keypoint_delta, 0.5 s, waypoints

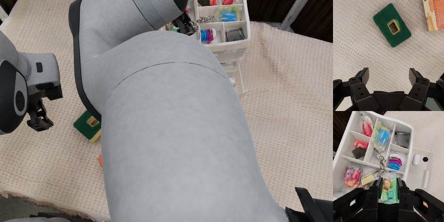R 46 586 418, 40 91 13, 31 0 -95, 24. L -293 692 250, 0 100 0, 26 0 -96, 71. Camera 843, 0 94 33, 100 0 0

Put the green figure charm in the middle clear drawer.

R527496428463509496465509553 L500500499498500505500500497
